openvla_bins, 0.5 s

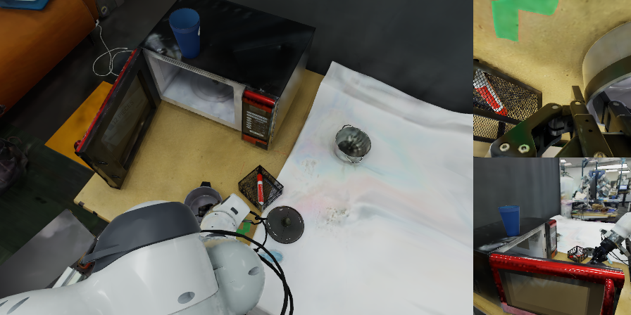R -45 150 957, 0 -12 99, -100 -1 0, 19. Camera 966, 0 -46 -89

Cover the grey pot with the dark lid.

134 131 78 114 134 145 143
